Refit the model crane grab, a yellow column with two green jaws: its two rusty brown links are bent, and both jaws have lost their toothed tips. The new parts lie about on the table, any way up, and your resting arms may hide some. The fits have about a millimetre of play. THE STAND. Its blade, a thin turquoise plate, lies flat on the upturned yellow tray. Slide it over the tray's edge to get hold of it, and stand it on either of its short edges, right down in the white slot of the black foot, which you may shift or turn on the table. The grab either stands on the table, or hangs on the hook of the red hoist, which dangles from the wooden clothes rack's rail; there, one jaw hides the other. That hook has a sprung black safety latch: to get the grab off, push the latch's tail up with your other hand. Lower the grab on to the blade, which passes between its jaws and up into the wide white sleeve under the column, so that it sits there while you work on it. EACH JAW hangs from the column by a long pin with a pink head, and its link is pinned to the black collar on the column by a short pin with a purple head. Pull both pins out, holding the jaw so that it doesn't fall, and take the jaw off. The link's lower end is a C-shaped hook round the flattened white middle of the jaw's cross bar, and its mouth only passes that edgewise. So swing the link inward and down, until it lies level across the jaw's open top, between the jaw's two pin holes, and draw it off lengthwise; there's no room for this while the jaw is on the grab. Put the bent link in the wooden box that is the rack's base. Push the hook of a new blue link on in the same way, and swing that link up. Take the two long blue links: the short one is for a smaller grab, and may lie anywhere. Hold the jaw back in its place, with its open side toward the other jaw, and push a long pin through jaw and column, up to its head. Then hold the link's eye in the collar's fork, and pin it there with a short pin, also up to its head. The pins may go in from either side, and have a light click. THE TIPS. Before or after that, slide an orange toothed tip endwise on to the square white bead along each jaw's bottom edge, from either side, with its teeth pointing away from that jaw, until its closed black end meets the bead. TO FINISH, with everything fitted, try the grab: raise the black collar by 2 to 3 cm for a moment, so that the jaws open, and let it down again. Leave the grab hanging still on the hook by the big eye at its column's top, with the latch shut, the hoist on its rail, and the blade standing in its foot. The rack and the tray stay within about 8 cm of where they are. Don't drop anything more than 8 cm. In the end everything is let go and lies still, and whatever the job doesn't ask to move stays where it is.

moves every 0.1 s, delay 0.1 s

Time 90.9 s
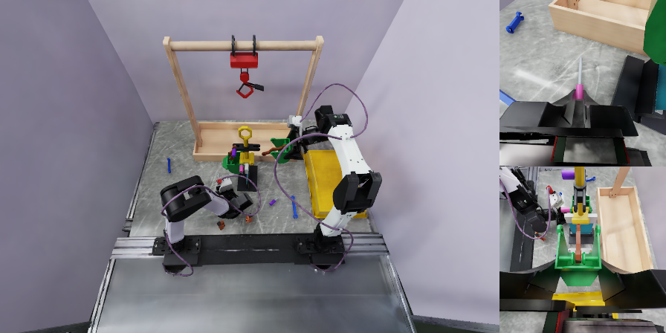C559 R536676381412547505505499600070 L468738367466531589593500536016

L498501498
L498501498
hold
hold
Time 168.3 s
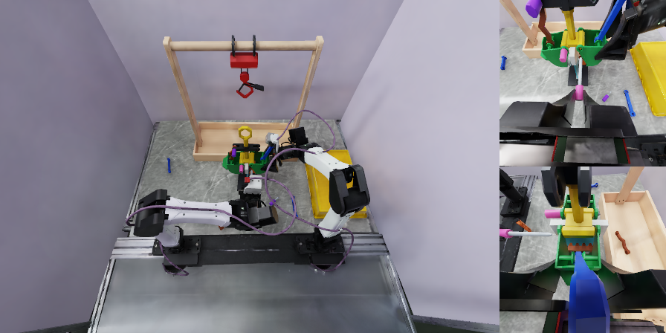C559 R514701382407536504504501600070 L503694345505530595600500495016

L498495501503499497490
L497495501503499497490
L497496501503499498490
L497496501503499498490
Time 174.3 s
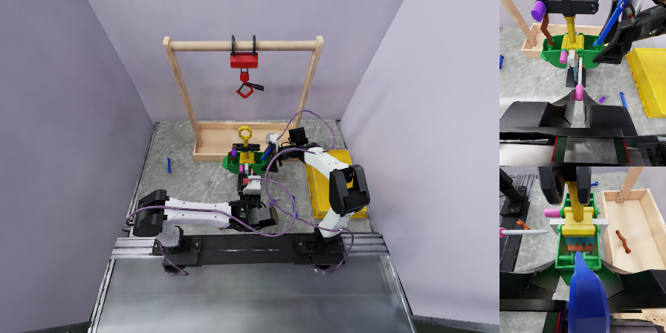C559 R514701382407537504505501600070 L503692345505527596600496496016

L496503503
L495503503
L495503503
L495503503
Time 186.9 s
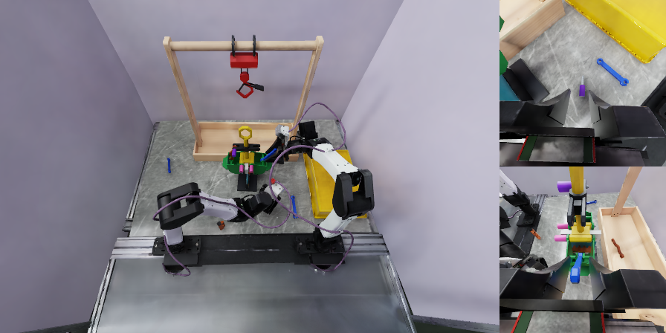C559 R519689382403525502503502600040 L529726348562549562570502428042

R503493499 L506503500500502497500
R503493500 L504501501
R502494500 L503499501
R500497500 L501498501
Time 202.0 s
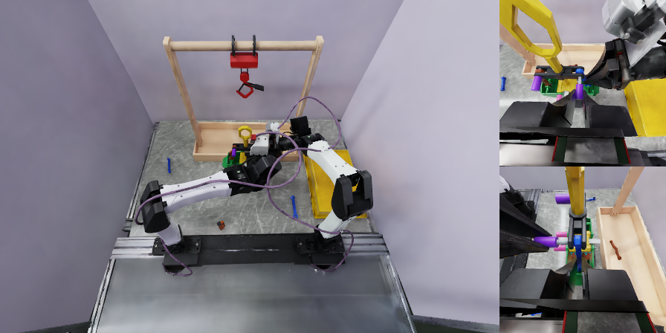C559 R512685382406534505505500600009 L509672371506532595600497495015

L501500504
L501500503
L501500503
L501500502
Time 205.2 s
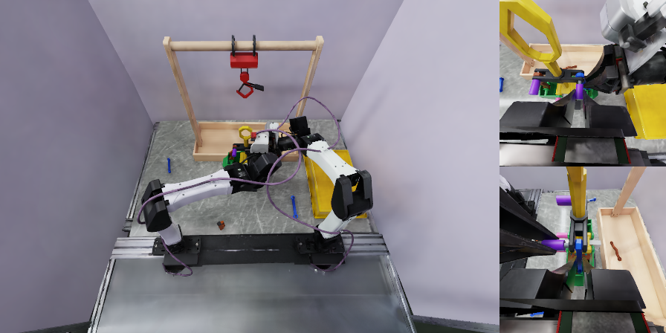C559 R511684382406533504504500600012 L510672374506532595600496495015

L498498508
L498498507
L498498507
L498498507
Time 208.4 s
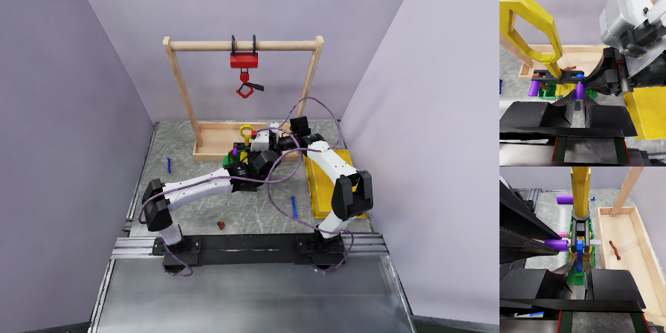C559 R512685382406534505505499600012 L510672375507532594600496494016

R499499500500500500510
R500502497499499499508
R502504497499499498500
R508502498
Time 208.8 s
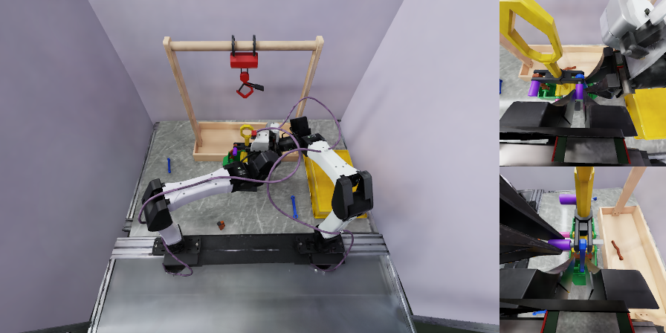C559 R512685381406534504504501600022 L510672375507532594600496494016

R514500500500500497500 L500500498
R519497501499500497500
R522494502499500496500 L499499499
R522490504501500496504 L499499499500500500514
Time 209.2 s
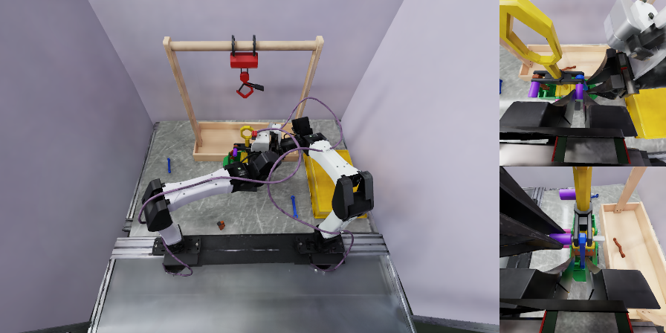C559 R515685380407535502504504600023 L511672375507532594600496494016

R521490506503500496500 L500500499500500500514
R522492509504500496505 L500500498500500500513
R522493511505500496500 L500501497
R522494513505500496500 L501502491
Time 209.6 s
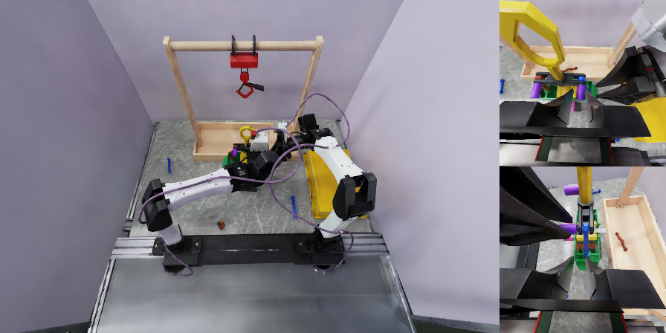C559 R522682378407538501504507600027 L510672375505531595600496496028

R521496514505500495500 L501503485
R515501514504499496500 L501503485
R510504513503499497500 L500503482498502501500
R505506513503499497500 L499504480497503502500
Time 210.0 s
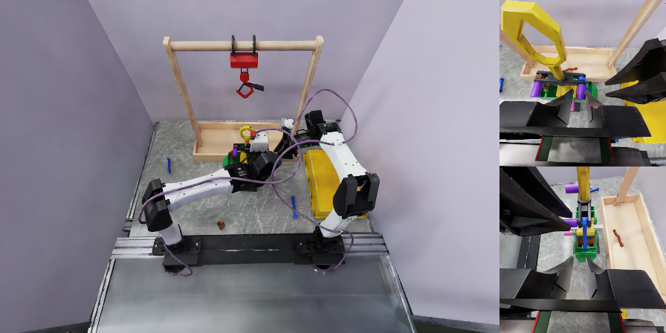C559 R527679379408539502505506600028 L510671375504530595600495497028

R503505514504500498500 L497504479497502502500
R503503515505500498500 L496503480498502502500
R502503516506500498500 L495501481498502502500
R502503515505500498500 L495500482498502501500
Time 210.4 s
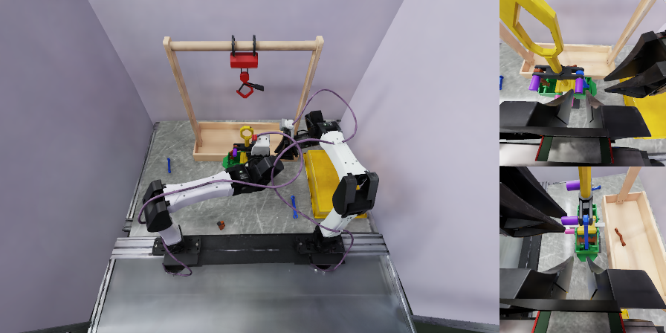C559 R527680378408540500504507600028 L511672371505531595600495496028

R502503511504501498500 L495500482498502502500
R502503507503501498500 L495501483498502502500
R502501504502501498500 L495501485498502502472
R502501503 L495501488498502502472
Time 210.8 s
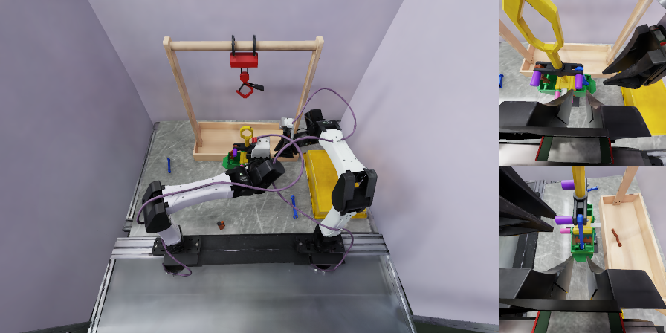C559 R527680381409540501503504600028 L511672369505531595600495496024

R502501502 L494500490499502502482
L495500491499502502500
L495499491499503502500
L495500491498503502500
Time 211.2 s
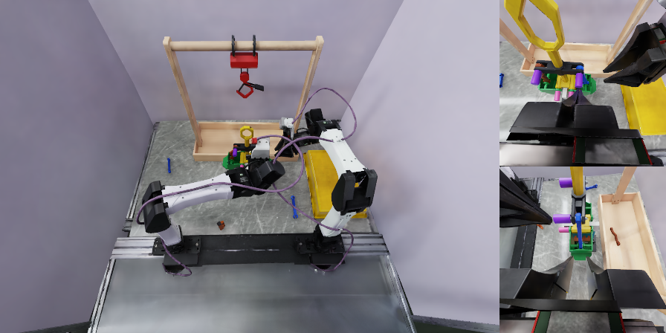C559 R528681382409542502504503600028 L511672368505531595600495497000

L496501492498503502500
L498503494498502502500
L500506497
L501507498
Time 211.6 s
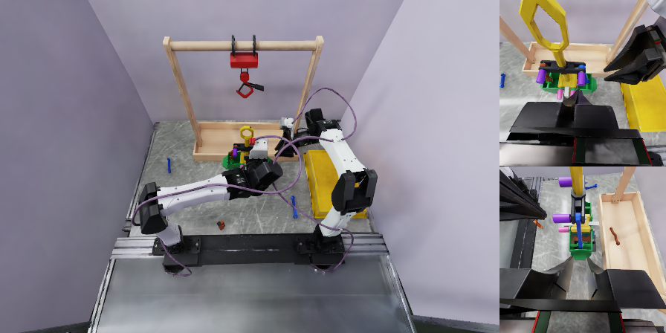C559 R528681382409542502504503600028 L509671366506531595600495495000

L502506500
L503504500
L503503500
L503503501
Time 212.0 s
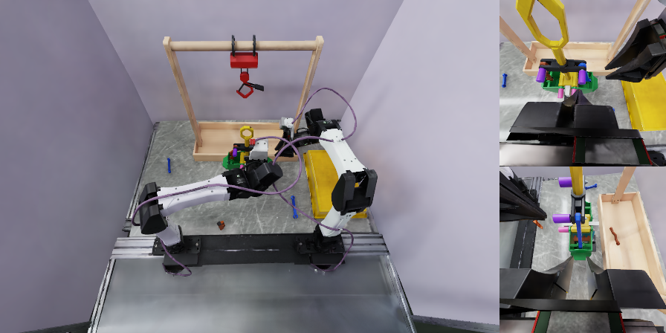C559 R528681382409542502504503600028 L509672366506532595600496495000

L502502501
L502502501
L501502501
L501501501
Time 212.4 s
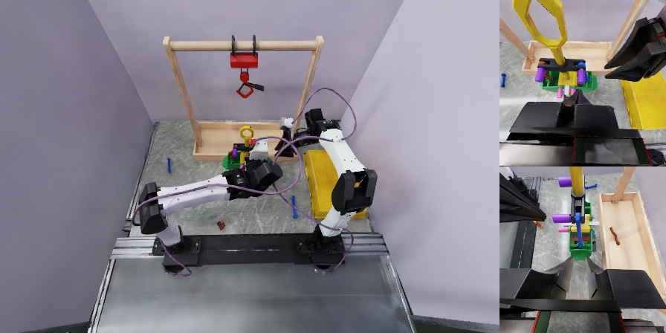C559 R528681382409542502504503600028 L509672366507532594600496494000

L501501501
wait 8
L501498503502500500500
L502497505503499500500
L502497506504499500500
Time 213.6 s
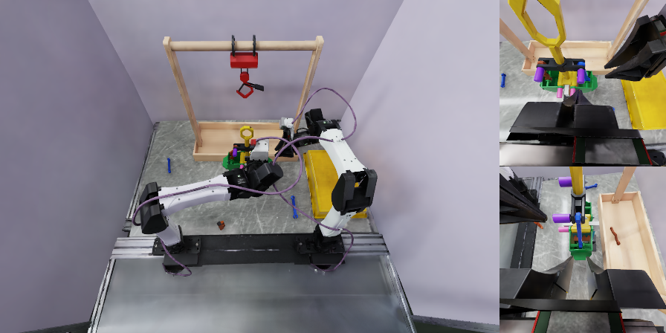C559 R528681382409542502504503600028 L509672366507533594600497494000

L502499507505499502500
L500499508505499503500
L499500508505498503500
L498500509505498503500
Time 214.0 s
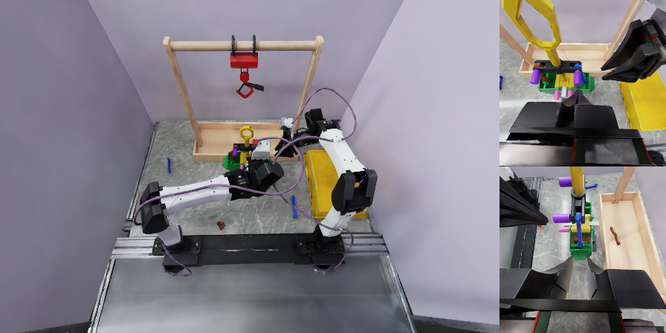C559 R528681382409542502504503600028 L512672367508530595600496493000

L496499510505497503500
L495499510504497503500
L494499510504497503500
L494499510503497502500
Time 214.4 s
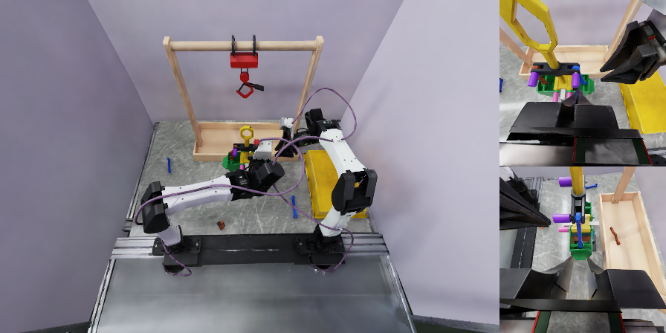C559 R528681382409542502504503600028 L512672368508528596600497492000

L494499510503497502500
L494500510502497502500
L494500510502497502500
L495501508502498502500
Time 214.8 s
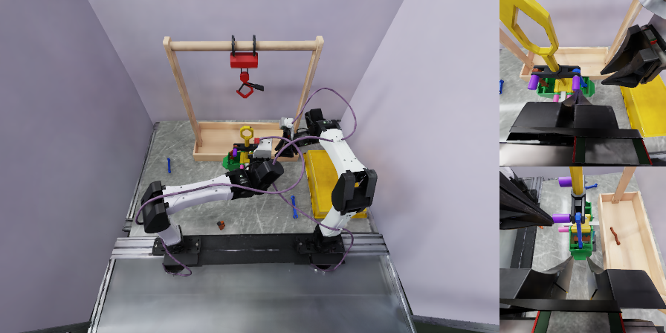C559 R528681382409542502504503600028 L512672370508527596600497493000

L495500506
L495500506
L495500505
L495500505
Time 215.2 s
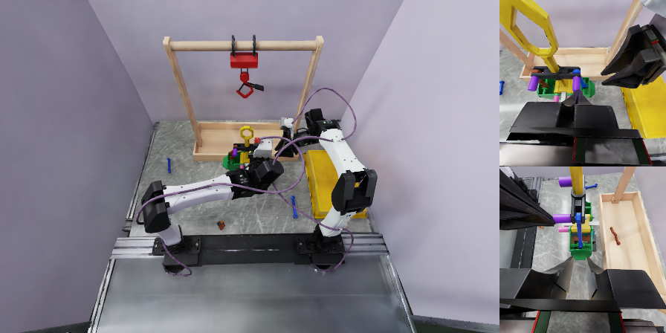C559 R528681382409542502504503600028 L512672370508527596600498493000

L495500505
L495500505
L495499504
L495499503
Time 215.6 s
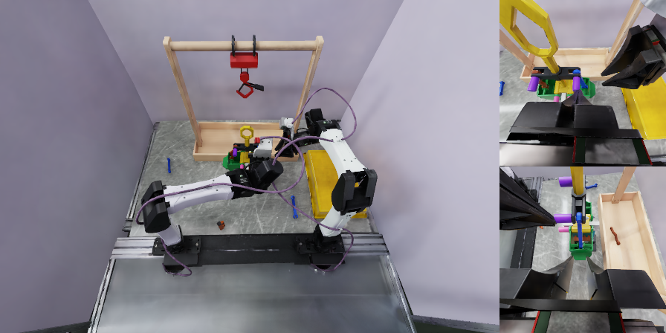C559 R528681382409542502504503600028 L512672371507526596600498493000

L496500502
L497500501
L497500501
L497500500
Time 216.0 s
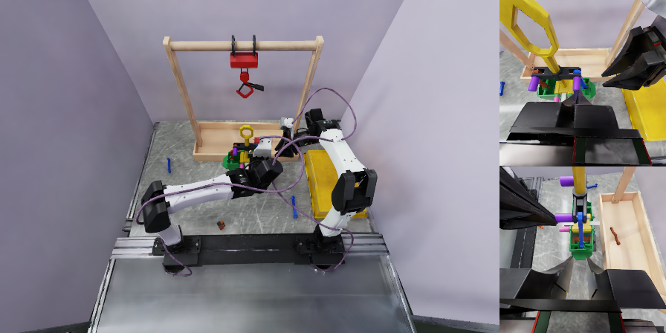C559 R528681382409542502504503600028 L512672371507526596600498493000

L497500500
L497500500
L498500500
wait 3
L500500490499501501500
L502499480499502501500
R500499508501503500500 L517494463499514499514
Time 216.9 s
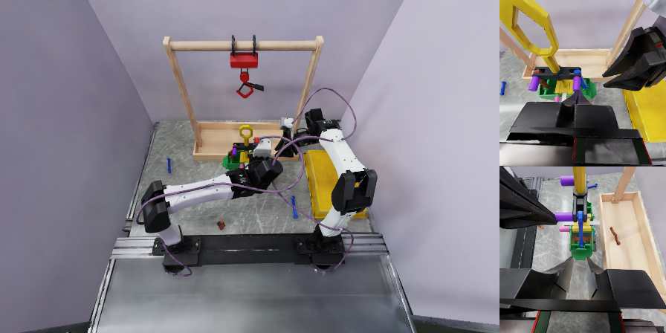C559 R528681382409542502504503600028 L511672371506525597600499494000

R500498517502507499500 L535488447498526495508
R501495518502517498500 L533493443497538496518
R503493518501526495500 L528496446496546496509
R502490498500538494505 L508496460496548497517
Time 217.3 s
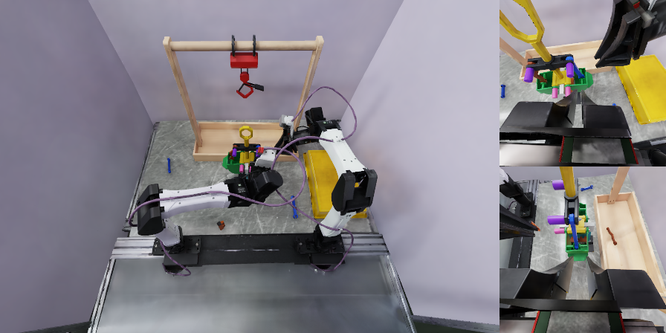C559 R528681385410542508511504599028 L514675360520528594597504478014

R501480483501546495505 L498492470496548497509
R499474474504552497505 L490483478497548495513
R501468479507556499500 L486478479497549494508
R504468487507558501500 L483473479499549493513
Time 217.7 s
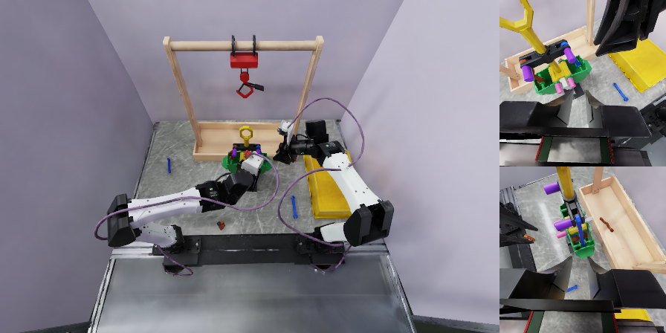C559 R527678376418548532538503592032 L506678356545535582587505451028

R506473490506560503500 L482470479500550493508
R502478491505557505500 L479474481502548494513
R499480489506556506500 L478479482503548495508
R492483491506553507506 L479490486504546497513
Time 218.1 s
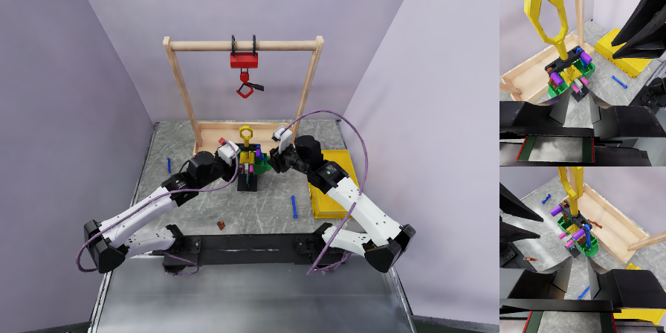C559 R522667365437544564570497571033 L491671360566532567571501430042

R487482492507551507506 L481497490505546498508
R476485502508548507506 L485507495506545498515
R471492510508546507500 L490515501506545498510
R466506525507542505500 L499526503505545497516
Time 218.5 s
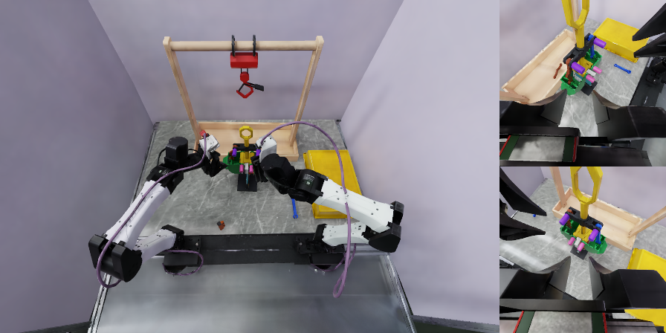C559 R507665357462543582590498543040 L474675368580535549552502414060

R461515533507539503500 L504532507504544495510
R463514533508533503500 L511534513503540493515
R467510529508529503500 L514534519502536492509
R482501520509523503500 L516524519503531490511
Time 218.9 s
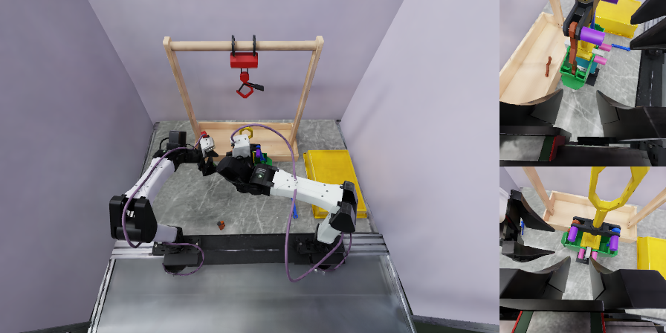C559 R491674365489544589599496514040 L469693376588542523526498403077

R492492514509518504500 L517515516505528489505
R504489508509513502500 L517501506505523488505
R509487505509510501500 L517491500505518487500
R510488503509508500500 L517482494503513486500
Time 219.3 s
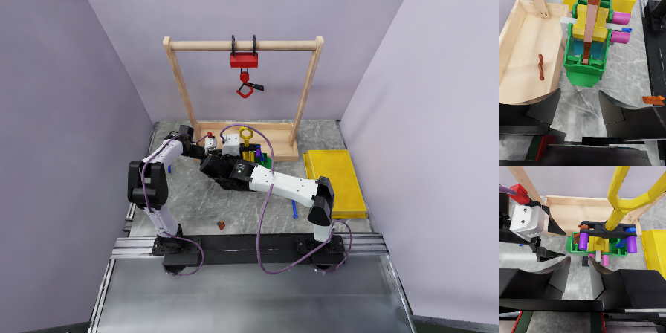C559 R484676369499543590600499502040 L469706385589544504506497400085

R509489503508507500500 L517478493502509486500
R507489503508506500500 L518476494501507486500
R507490503508506499500 L518476495500506486500
R506490503508505499500 L517476496500505486500
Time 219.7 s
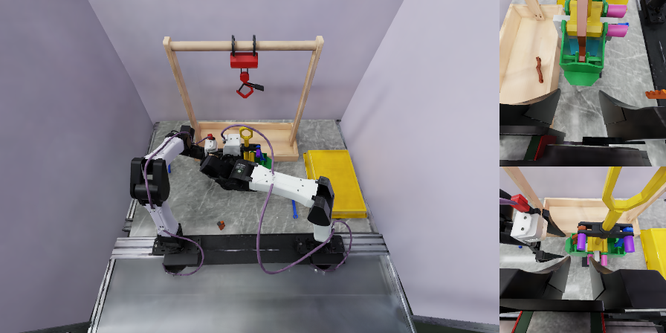C559 R485675369500542591600499500040 L469707384590544500500500400086

R505491502507504499500 L517476497499505486500
R505493503505504499500 L517479497499504487500
R504496503503503500500 L515483496499504488500
R502498502 L511487495498503490500
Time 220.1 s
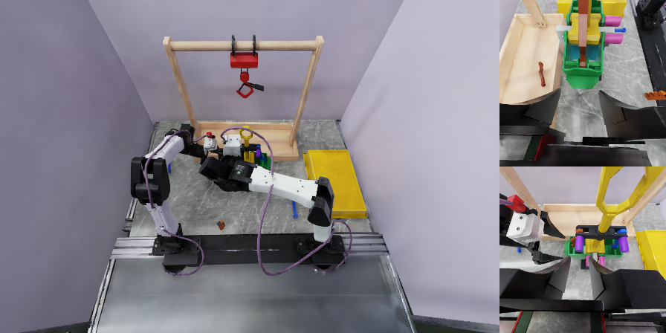C559 R486673369504537593600499497040 L470704385592540499499501400086

L509490496499502493500
L507493497499501495500
L505495498500501497500
L502497499
